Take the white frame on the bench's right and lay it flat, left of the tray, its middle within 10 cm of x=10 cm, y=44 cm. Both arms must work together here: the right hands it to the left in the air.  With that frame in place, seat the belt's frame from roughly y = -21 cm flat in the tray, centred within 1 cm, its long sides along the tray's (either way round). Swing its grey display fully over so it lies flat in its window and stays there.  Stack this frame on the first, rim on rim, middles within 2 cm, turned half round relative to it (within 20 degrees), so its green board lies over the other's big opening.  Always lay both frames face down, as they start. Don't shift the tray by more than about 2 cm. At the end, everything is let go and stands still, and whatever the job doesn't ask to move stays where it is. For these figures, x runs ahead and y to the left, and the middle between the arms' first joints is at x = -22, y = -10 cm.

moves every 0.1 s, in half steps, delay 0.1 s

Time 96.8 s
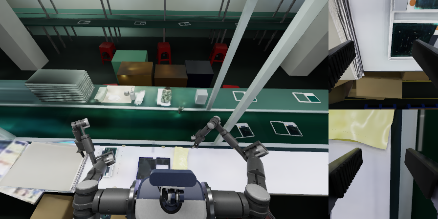C550 R565788384475597501503500600057e648730338 L345786355500595470600499500072e384754331

hold
hold
hold
hold
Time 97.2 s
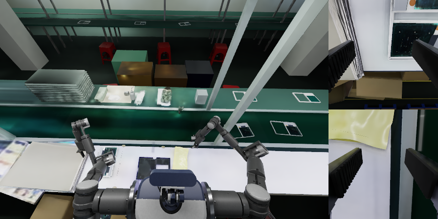C550 R565788384475597501503500600057e648730338 L345786355500595470600499500072e384754331

hold
hold
hold
hold
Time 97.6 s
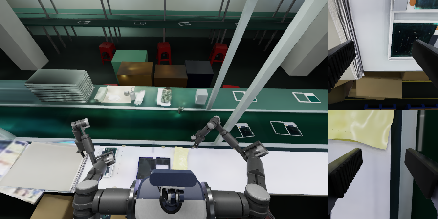C550 R565788384475597501503500600057e648730338 L345786355500595470600499500072e384754331

hold
hold
